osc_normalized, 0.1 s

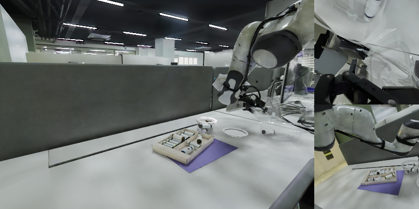R 524 -501 121, -51 -64 -58, 86 -34 -38, 83. Camera 149 525 361, 80 -57 -21, -58 -81 -1

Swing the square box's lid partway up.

[-0.007, 0.016, -0.001, -0.022, -0.025, -0.034, -0.99]
